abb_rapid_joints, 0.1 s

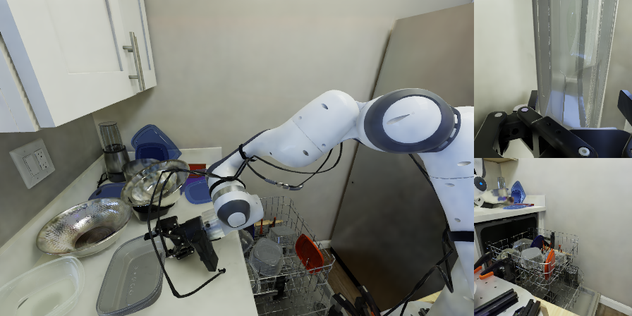R joints 28 34 28 -109 126 147 -69, 381 655 60, 6 95 -31, 1 31 95, 88. Camera -89 531 551, 87 -25 -42, -27 -96 1
MoveAbsJ [27.6,33.6,28.2,-109.2,126.0,147.1,-68.8], vmax, fine, tool0;
g_MoveTo 87.5;

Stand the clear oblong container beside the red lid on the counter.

MoveAbsJ [30.3,32.7,28.7,-106.4,114.5,159.4,-54.9], vmax, fine, tool0;
g_MoveTo 87.6;
